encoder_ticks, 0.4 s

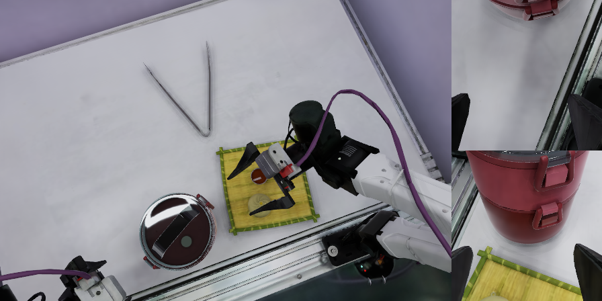R joints 22 78 33 8 -76 -36, 191 -53 152, -20 97 -14, 98 20 -1, 82. L joints 16 43 44 -85 45 85, 118 241 157, 26 -65 -71, -94 -34 -4, 81. Camera 156 -4 755, 22 -8 -97, -34 -94 0
2301,2933,2422,2144,1178,1640,82,2234,2537,2554,1082,2555,3014,81

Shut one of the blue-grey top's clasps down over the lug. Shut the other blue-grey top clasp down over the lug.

2298,2930,2423,2141,1179,1639,81,2233,2535,2554,1062,2556,3013,82
